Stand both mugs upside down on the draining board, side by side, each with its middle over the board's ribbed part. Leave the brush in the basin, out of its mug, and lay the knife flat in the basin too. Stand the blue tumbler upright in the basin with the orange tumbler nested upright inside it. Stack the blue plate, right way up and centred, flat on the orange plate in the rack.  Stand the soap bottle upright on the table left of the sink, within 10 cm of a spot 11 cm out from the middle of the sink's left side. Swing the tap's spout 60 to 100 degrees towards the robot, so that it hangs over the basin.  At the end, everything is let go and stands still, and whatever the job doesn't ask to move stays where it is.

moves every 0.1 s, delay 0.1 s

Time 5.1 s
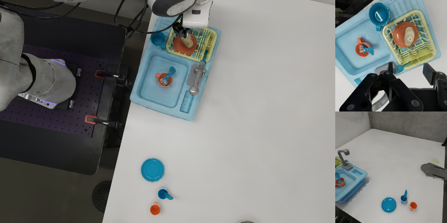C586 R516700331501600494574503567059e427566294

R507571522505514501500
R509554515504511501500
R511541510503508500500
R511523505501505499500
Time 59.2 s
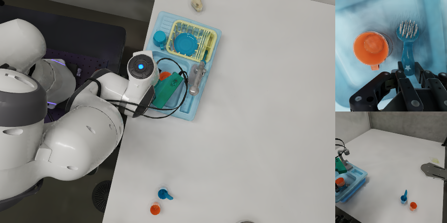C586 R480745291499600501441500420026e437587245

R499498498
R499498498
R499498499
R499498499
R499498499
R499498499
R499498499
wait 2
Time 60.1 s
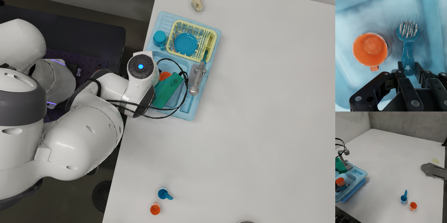C586 R480745291500600500441500420026e437587245

R498499501
R498499501
R499499501
hold
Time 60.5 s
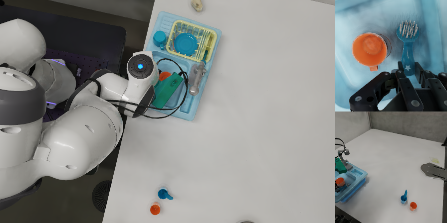C586 R480745290500600500441500420026e437587245

hold
hold
R500500501500500500514
R500499501500500500509
R497491501500500500509
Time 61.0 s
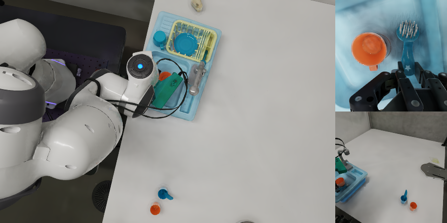C586 R480745290500600500441500420030e436586245

R494482501
R494471501
R495462500499501499500
R505463501495505497500
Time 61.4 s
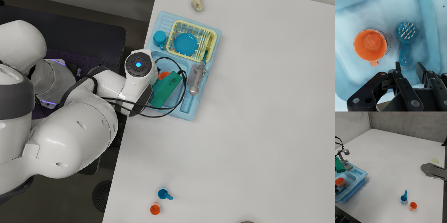C586 R479741291499600500440500420035e434583248

R514468503491510495500
R526481512486518492500
R535491520482525488500
R541502525480529485540
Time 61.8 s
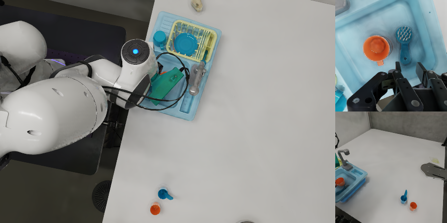C586 R482733292504600492430497429035e430575257

R548508528479530482540
R541514522484524484540
R532521517490518488533
R520522508496511494524
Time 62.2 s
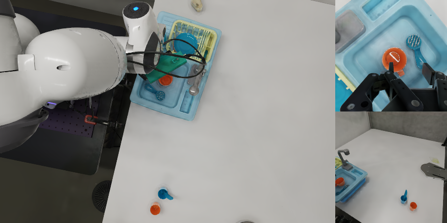C586 R491732299515594469413497451061e439575268

R513520502500507498515
R509517501501504500506
R508513501
R507510503
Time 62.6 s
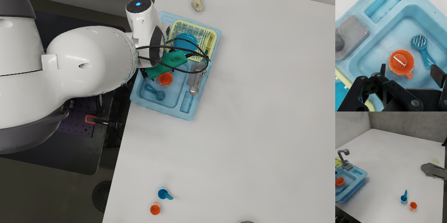C586 R494735300516593466410500457081e444579269

R507508504
R505507504
R503506503
R502504502
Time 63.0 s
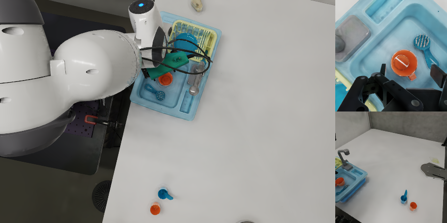C586 R495737300516593466409500458081e446581267

R501502501
hold
hold
R499498499
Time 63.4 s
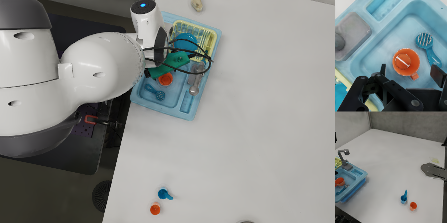C586 R496738301516593466409500458081e447582267

R499498499
R499498499
R499498499
R499498499
R499498499
R499498499
R500506496
R501515493
R502524492
R501531494
R502533498
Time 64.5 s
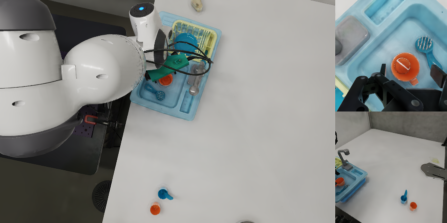C586 R496740298518592465410501457081e448583267

R502532501
R503525503
R503517504
R502511504
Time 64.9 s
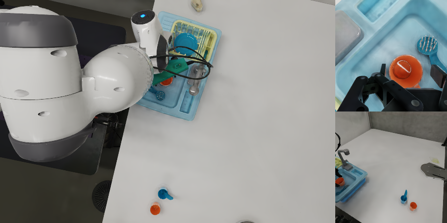C586 R496747297517592465410500457081e452588265

R502508504
R501506503501500501460
R501506503501500501460
R501506503501501501460
